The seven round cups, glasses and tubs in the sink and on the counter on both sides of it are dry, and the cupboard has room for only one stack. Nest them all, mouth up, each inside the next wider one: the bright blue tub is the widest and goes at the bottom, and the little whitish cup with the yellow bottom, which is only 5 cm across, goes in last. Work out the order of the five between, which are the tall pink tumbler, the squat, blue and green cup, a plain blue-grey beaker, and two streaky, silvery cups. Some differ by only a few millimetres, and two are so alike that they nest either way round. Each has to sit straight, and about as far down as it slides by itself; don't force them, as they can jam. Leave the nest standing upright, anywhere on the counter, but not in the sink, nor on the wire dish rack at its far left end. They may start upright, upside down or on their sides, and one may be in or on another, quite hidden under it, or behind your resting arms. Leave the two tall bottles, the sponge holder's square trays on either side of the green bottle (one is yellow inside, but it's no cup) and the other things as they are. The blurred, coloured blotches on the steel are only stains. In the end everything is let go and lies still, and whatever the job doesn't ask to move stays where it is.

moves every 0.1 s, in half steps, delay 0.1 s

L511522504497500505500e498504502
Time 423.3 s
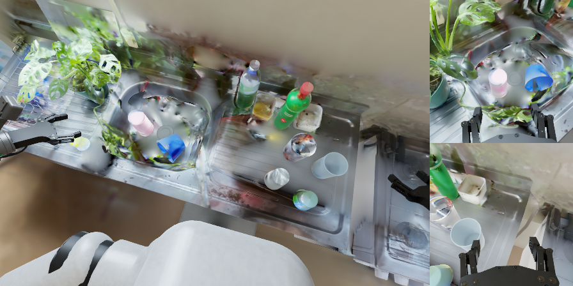C572 R627641273490556582599500512072e595646162 L389648312559559555569499427072e378613200

L543578512489502516500e498512511
L584634515482508532500e496520521
L616652511485514541500e493524530
L627630504496518543500e496526531
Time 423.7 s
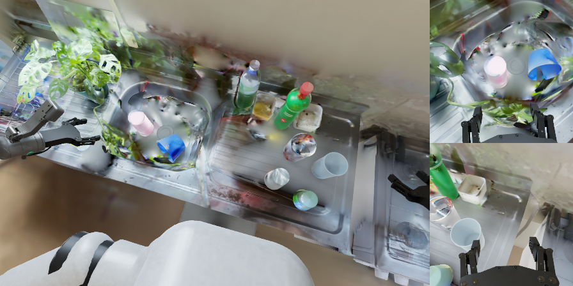C572 R627641273490556582599500512072e595646162 L398667315547573550568506427072e377615202

L616590498503520536500e497522527
L585546498504516522500e496514521
L540516498503508507500e498506511
L512504500
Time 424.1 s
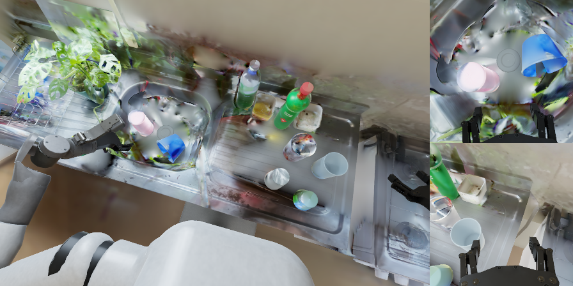C572 R627641273490556582599500512072e595646162 L417683315535581546557521420072e376619207

hold
hold
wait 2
L504508499500500502500e499500504
L514526501501502508500e496500513
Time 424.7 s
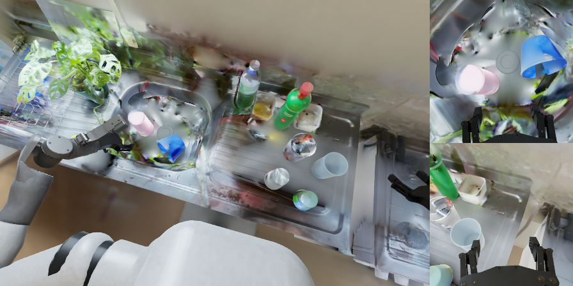C572 R627641273490556582599500512072e595646162 L417683315535581547557522420072e376619208

L529548503503506514500e493500526
L545562500506510519500e491500536
L554566494508512521500e489498541
L561562487510514522500e490496543
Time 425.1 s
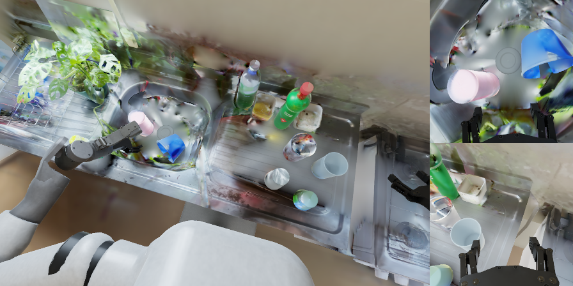C572 R627641273490556582599500512072e595646162 L422693316527583550551532420072e375619212

L560552483512516520500e492496542
L555538479511516516500e493496536
L541526480508514513500e495496529
L528516485505510507500e497496519
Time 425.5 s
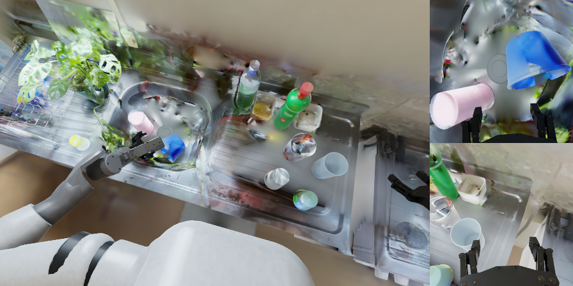C572 R627641273490556582599500512072e595646162 L432702314520581555538545419072e374618219

L511508494e498498509
L504502499
hold
hold
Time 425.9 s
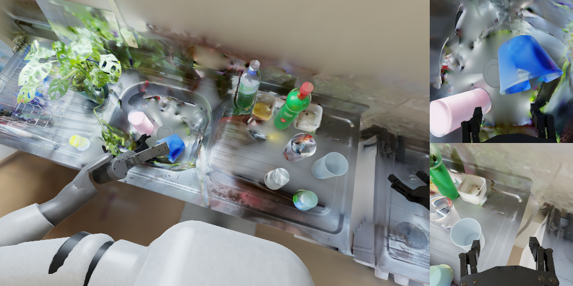C572 R627641273490556582599500512072e595646162 L435704313520581556534547419072e373618221

hold
L502508510500500502460
L501516518500500502460
L502518520500500502469
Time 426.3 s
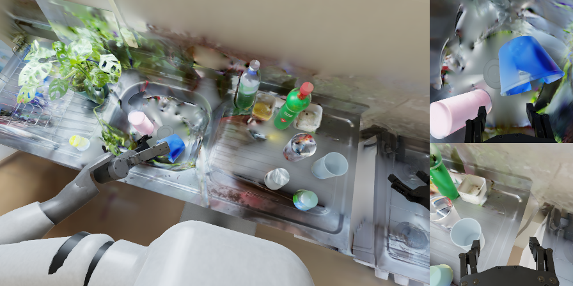C572 R627641273490556582599500512072e595646162 L435705314520581556534548419042e373618224

L504520520500500500488
L506522519
L504522520
L503522518
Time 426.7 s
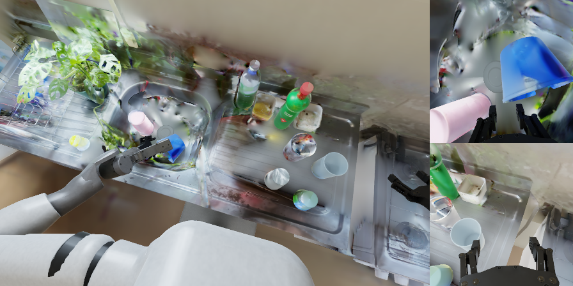C572 R627641273490556582599500512072e595646162 L436709317520581556534548419030e374620229

L505522517
L505518515
L505514513
L504514511
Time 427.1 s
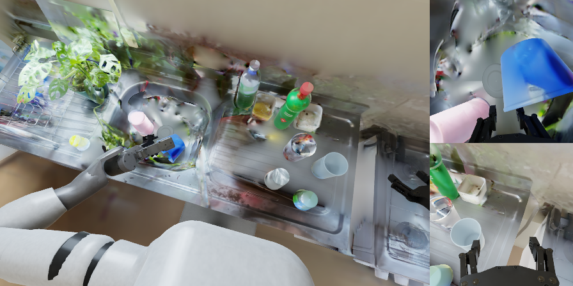C572 R627641273490556582599500512072e595646162 L437713320520581556534548419030e375623232

L503510507
L503508506
L503508504
L502506502498500500469
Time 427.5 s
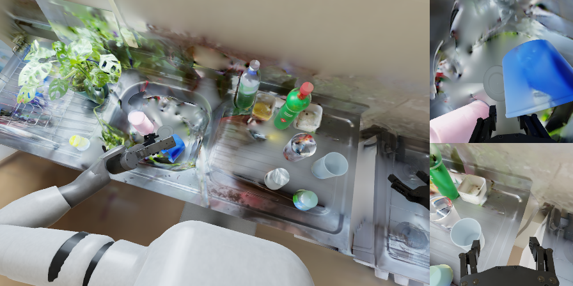C572 R627641273490556582599500512072e595646162 L437714322520580556534548419030e375625233

L500502500498500500469
L500502500500500500482
L498502500500500500494
L500502500500500500494
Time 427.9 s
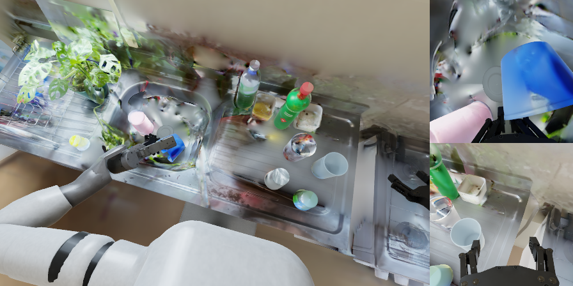C572 R627641273490556582599500512072e595646162 L437715322520581556533548419007e376625234

L500500500500500500494
L500490498
L500480498
L500470502
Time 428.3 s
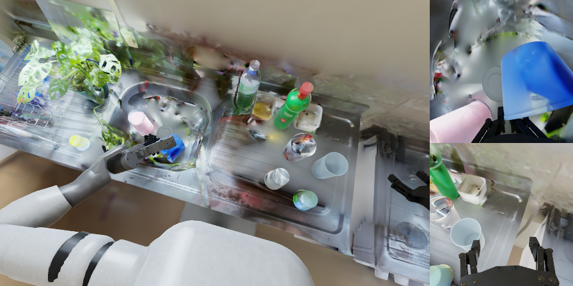C572 R627641273490556582599500512072e595646162 L437714322520581555534548419007e375625234

L500468502
L500468502
L500478500
L500488502
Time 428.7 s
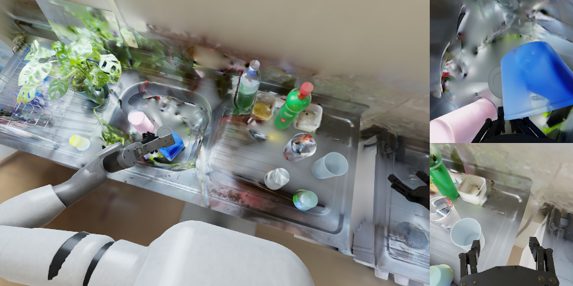C572 R627641273490556582599500512072e595646162 L437708322520581556534548419007e374621233

hold
hold
hold
L505494505e500502500
L517482515499502496494e504516499
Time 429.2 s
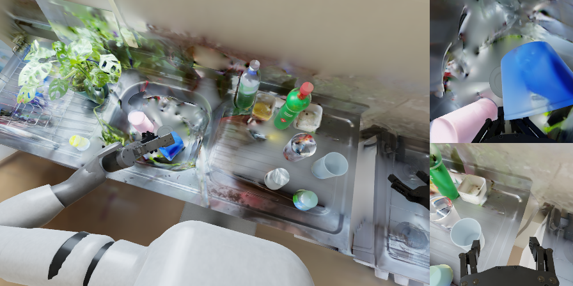C572 R627641273490556582599500512072e595646162 L437707322519581555533548419007e374622233

L536464530500504492494e510534500
L553446543504506487494e517550503
L567428551505508485494e525560512
L577414553505508483494e533568522
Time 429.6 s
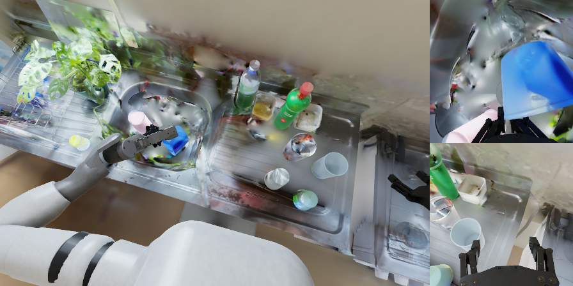C572 R627641273490556582599500512072e595646162 L445700328526580554533546417007e377628234

L585402553505508483494e541570535
L586396547505510481494e545564546
L585394539506512480494e546554550
L573404531505510485494e544542549
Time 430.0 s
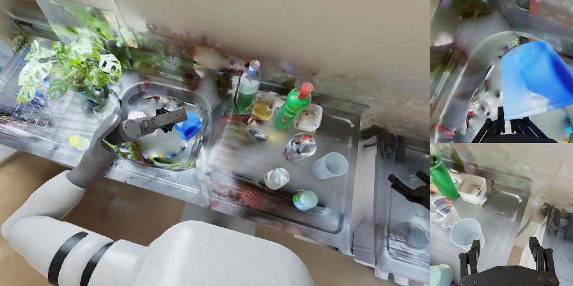C572 R627641273490556582599500512072e595646162 L462680337540575553532543416007e385641242

L559422519504508487494e537530544
L539448513504506491494e524518528
L517478505e510508512
L506494501
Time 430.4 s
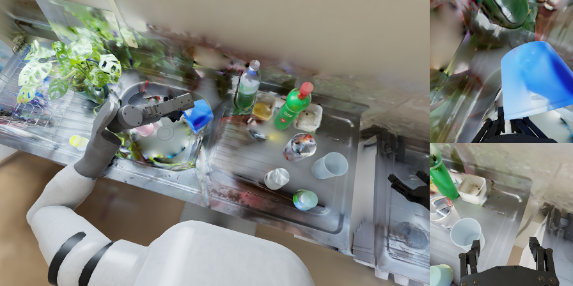C572 R627641273490556582599500512072e595646162 L470669340546571553531543415007e390646247

hold
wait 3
L506500499500502502494e503500504
L520496500507508503494e503502507
L541490502515518505494e508504513
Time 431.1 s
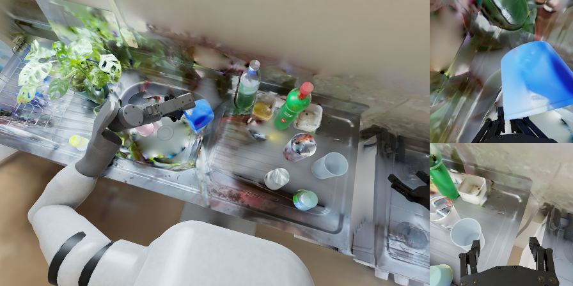C572 R627641273490556582599500512072e595646162 L471669340547571553529544415007e391646248

L561486501522528510494e514506520
L580482495527536513494e517506527
L599478485533544514494e520506533
L613474475540552519494e524504538
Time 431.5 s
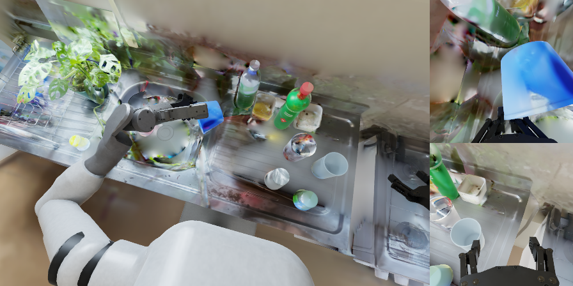C572 R627641273490556582599500512072e595646162 L484666340552566554508560420007e394647253

L623474460543558522494e529502543
L630476445548564526494e532500549
L630480433552568529494e534496551
L625488417553570535494e535492554
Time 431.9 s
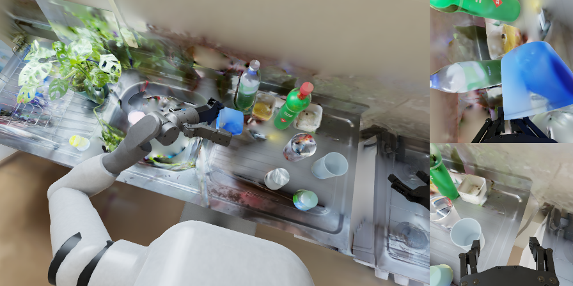C572 R627641273490556582599500512072e595646162 L508661332564558551466580450007e399647261

L615496407556572538494e537486556
L601504401560572539494e535482554
L583518401561572541494e534476553
L563528405561568545494e534472553
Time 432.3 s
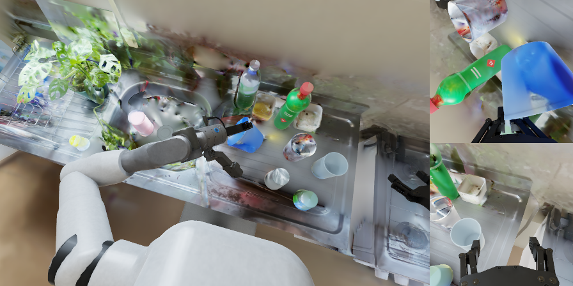C572 R627641273490556582599500512072e595646162 L532662311571558540431570520007e407644273

L543534417561564545494e534470549
L529536425560560546494e531468545
L514538442557552544494e530466541
L502534457554546541494e525466536
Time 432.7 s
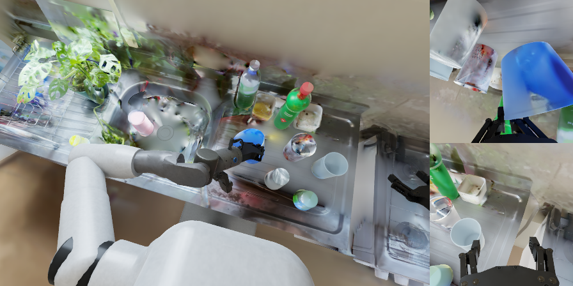C572 R627641273490556582599500512072e595646162 L538669297567564538435526571007e413638282

L494532471549542535494e520468531
L492526481542534531494e517470525
L490520488535526526494e516476521
L493512493526518519494e513482514
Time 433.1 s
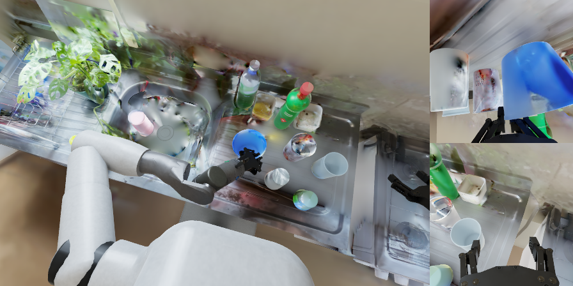C572 R627641273490556582599500512072e595646162 L536674293561566543453487587007e417633287

L495508497514512512494e506488509
L500502498507506503494e501494504
hold
hold
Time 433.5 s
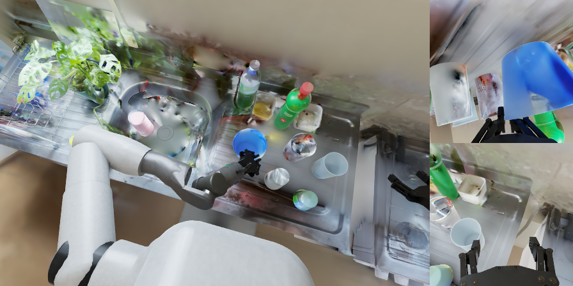C572 R627641273490556582599500512072e595646162 L536675293561566545458479588007e418631289

hold
hold
L498512500498500502494
L498524498496500503494
L500528498494500503494
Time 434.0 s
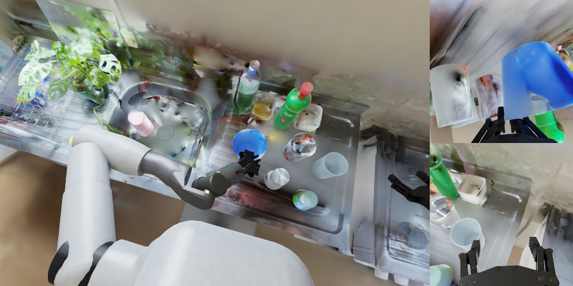C572 R627641273490556582599500512072e595646162 L535676293561566544458479588007e418631289

L500524498
L502522500
L502518498
L499516496
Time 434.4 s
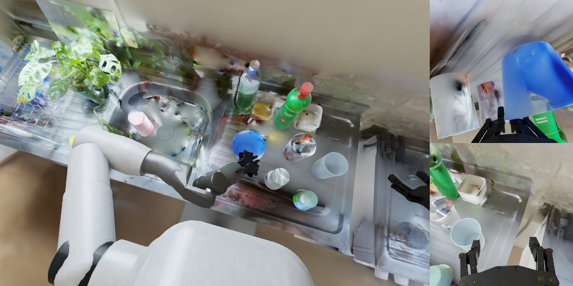C572 R627641273490556582599500512072e595646162 L535681293560568543458480589007e418632288

L502508498500500500518
L500504498500500500518
L500502498500500500514
hold
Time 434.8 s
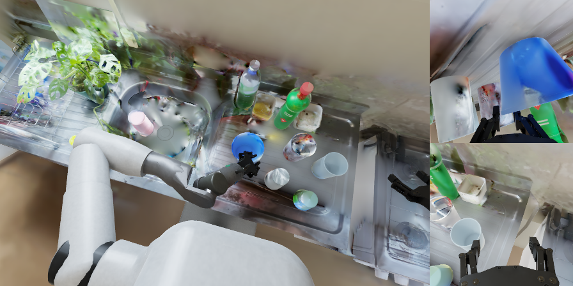C572 R627641273490556582599500512072e595646162 L535681293560567543459480589022e418632288

hold
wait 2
L497490496
L495478493
L495480497
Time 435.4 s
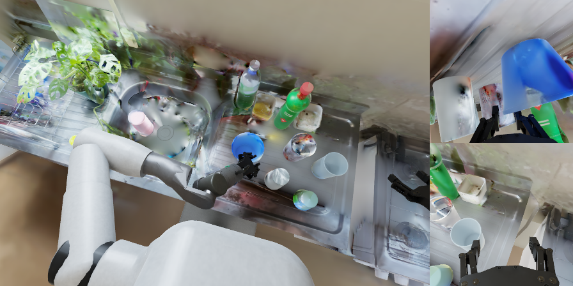C572 R627641273490556582599500512072e595646162 L535681292560568543459481589022e418632288

L496478499502500500540
L493474495500500500540
L493468493500500498537
L493470495502500500518
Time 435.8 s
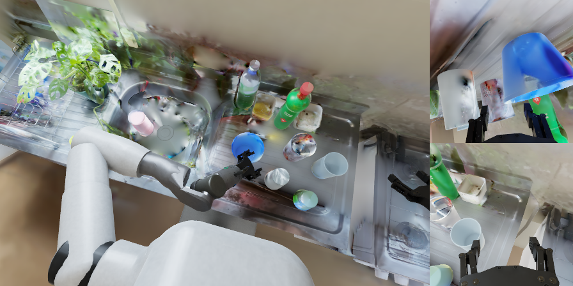C572 R627641273490556582599500512072e595646162 L534677290560568542459481589059e417631288

L496482499502500500508
L500490502
L501496504
L502496502
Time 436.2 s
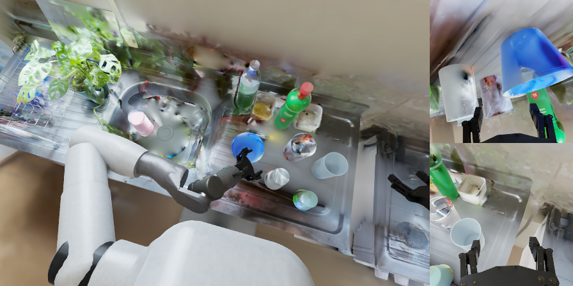C572 R627641273490556582599500512072e595646162 L533674289560568543459480589071e417630288

L500496502
L501496504
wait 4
L508496509500496498500e509494506
L524484532499488494500e527472523
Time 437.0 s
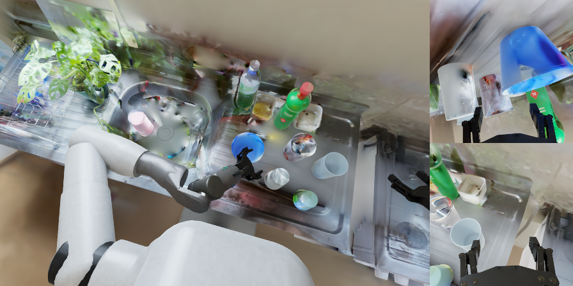C572 R627641273490556582599500512072e595646162 L533673290560568543458481589071e417629289

L540466562498480488500e546444540
L548448591501472486500e555418545
L544438604505468485500e559406542
L534440593508472486500e553412531
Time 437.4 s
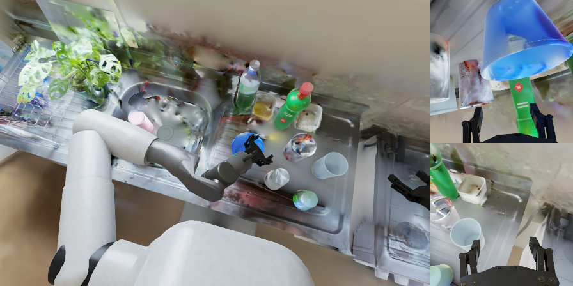C572 R627641273490556582599500512072e595646162 L542665306558562553440489579071e426617296

L519456566507480493500e534438516
L508480529504492499500e516474507
L503498506
hold
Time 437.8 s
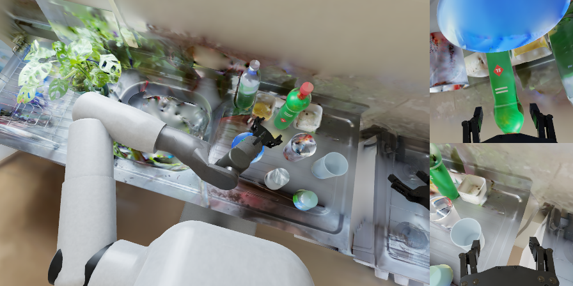C572 R627641273490556582599500512072e595646162 L544659314555559559433488573071e431608299

L500502498
hold
L499502496
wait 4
L484510511498494500500e492496500
L441532546493478503500e471486495
L375558593485456507500e441470489
L308574626479434506500e414458478
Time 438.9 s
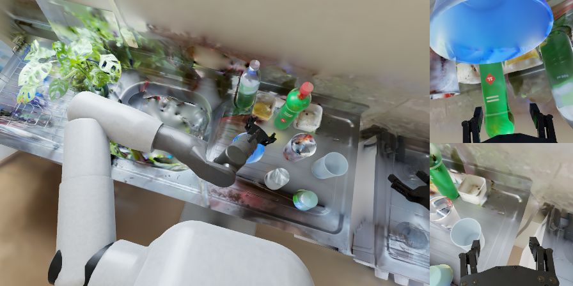C572 R627641273490556582599500512072e595646162 L532666322544564562423492563071e424605297

L249576635478414504500e398454464
L201572620478400502500e391454451
L309540567490438500500e432472466
L298534542491432498500e433478458
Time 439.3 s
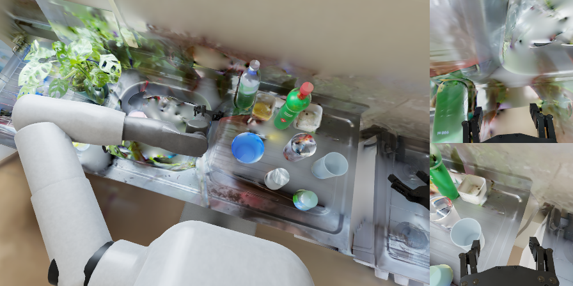C572 R627641273490556582599500512072e595646162 L488679342508574566402496517071e408598291

L241546518486406492500e417480440
L200552494487392494500e409484426
L251544462488406492500e423490429
L316536451491428494500e444496441
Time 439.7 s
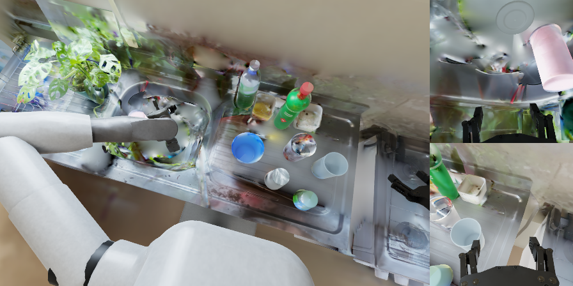C572 R627641273490556582599500512072e595646162 L439689342473581553411500455071e394595280

L394520465497456496500e467500464
L457508486500482498500e487500484
L489500498
hold
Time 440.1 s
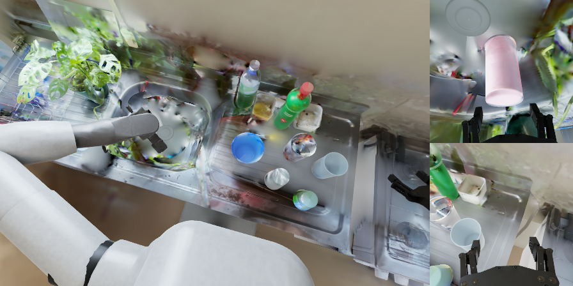C572 R627641273490556582599500512072e595646162 L420692336463583541426500433071e388594274

hold
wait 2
R493504505500498500500e500500502
R470516522498490498500e506502509
R439530542495478497500e512504518
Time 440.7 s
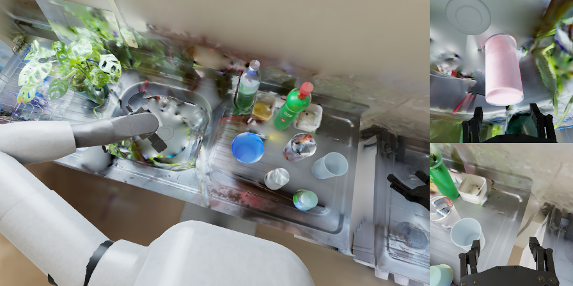C572 R625642273489557582599500513072e595646163 L420692337463583541426500433071e388594273

R411542556495468495500e515504528
R387550560493462495500e518504533
R370556557493458495500e521502537
R363556548493454493500e521500537
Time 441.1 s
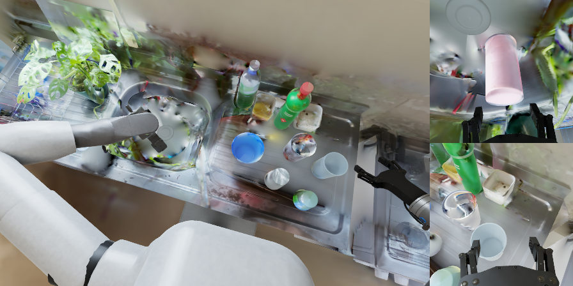C572 R603653285470561573592498539072e598646169 L420692337463583541426500433071e388594273

R364556534492456491500e519500537
R372550520495458493500e518498533
R390544511497464494500e515496528
R419534503497472494500e512496520
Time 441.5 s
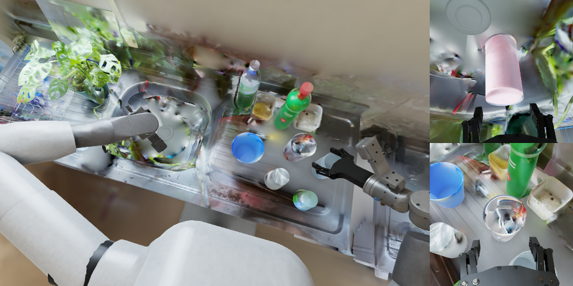C572 R581663290455565561579496561072e602646175 L420692337463583541426500433071e388594273

R449520499497482496500e507498515
R480506500500492498500e503500506
R496500501
hold
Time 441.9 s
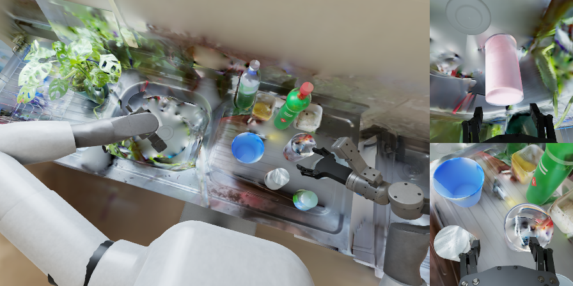C572 R572666290451567555572496569072e603646177 L420692337463583541426500433071e388594273

hold
hold
R497508507500500500460
R493518516502500500460
R492522520502502500470
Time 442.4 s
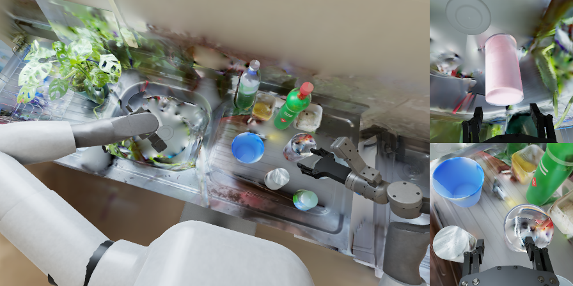C572 R571668292451567556572495570041e603646178 L420692337463583541426500433071e388594273

R489520518500500500489e512490508
R487520517e516486509
R490522514
R487520515
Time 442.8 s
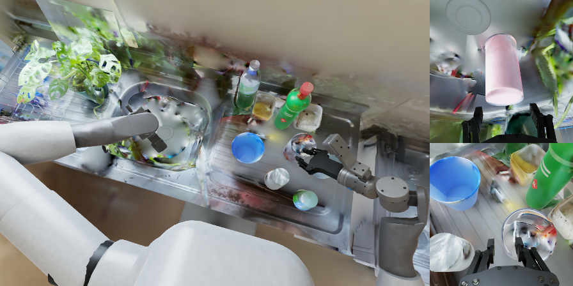C572 R569671295451567556572494569031e604646180 L420692337463583541426500433071e388594273

R485520517
R488514514
R490512512
R492512512
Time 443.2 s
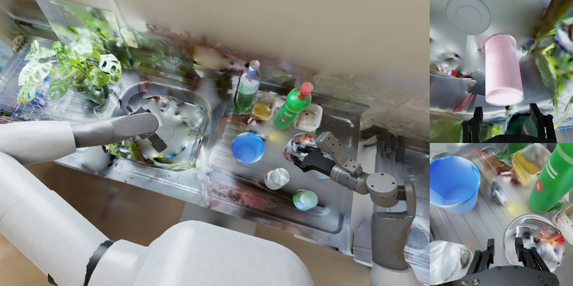C572 R567675297451567556572494570031e603647182 L420692337463583541426500433071e388594273

R492512510
R493508507
R497504505500502500470
R500502502500502500470
